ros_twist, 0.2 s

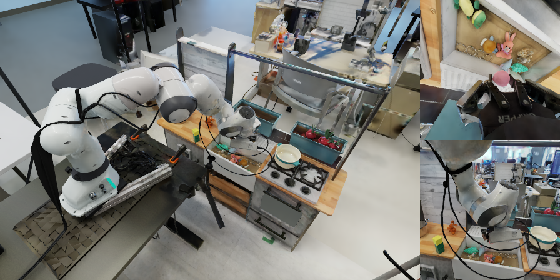R 669 -266 185, 30 15 -94, -45 89 0, 44. Camera -171 -677 1152, 56 42 -71, 60 -80 0

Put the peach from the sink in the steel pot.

twist: {linear: {x: -0.004, y: 0.000, z: -0.003}, angular: {x: -0.01, y: 0.01, z: -0.02}}
gripper: {position: 0.004}
